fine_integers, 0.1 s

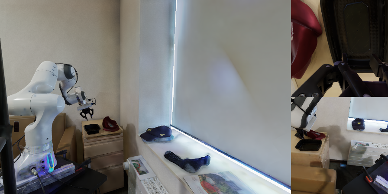R 643 380 119, 28 -12 -95, -69 67 -29, 44. Camera -366 -812 543, 88 46 -13, 47 -88 1
64281,37968,11880,-11509,26685,-3257,4422

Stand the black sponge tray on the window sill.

61732,39702,9772,-13058,26897,-4777,4390
